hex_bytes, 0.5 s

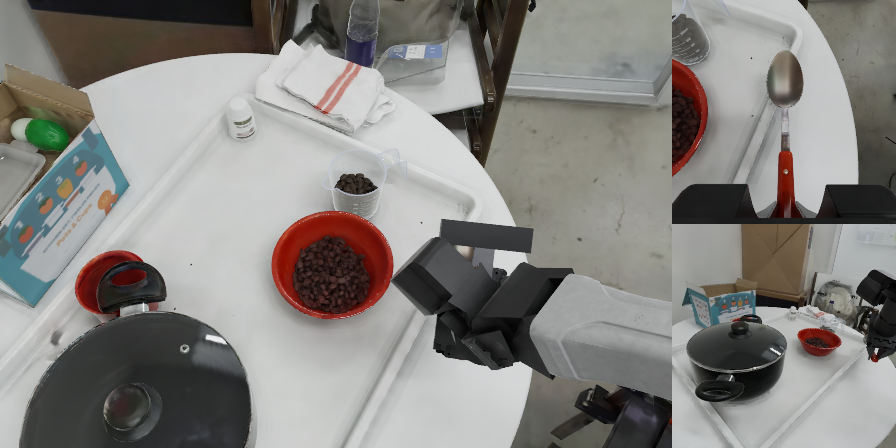R 152 692 266, 11 84 54, 99 -4 -15, 14. Camera 776, 0 85 53, 100 0 0

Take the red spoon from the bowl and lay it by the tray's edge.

6D9A7CAF878982282FFFF
